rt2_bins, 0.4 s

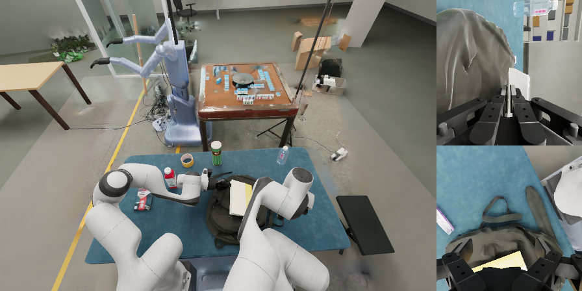R 219 -305 249, 3 -3 -100, -86 50 -4, 85. L 438 -85 96, 0 -95 -30, -1 -30 95, 4. Camera -107 -6 1134, 65 -1 -76, -5 -100 -3

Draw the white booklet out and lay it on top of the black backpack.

0 128 129 128 129 128 128 1 128 126 120 128 133 126 254
